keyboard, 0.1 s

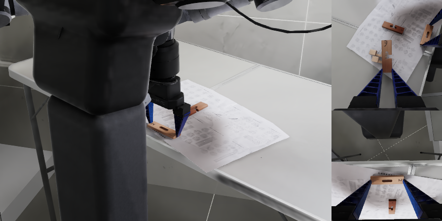R -4 629 1113, 0 100 0, -74 0 68, 90. L -73 591 1308, 50 85 -18, -33 0 -95, 28. Camera 643, 0 46 89, 100 0 0

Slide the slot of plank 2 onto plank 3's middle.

R> d2 r14 s1 e2 j1 x11 L> d4 s4 e1 x11
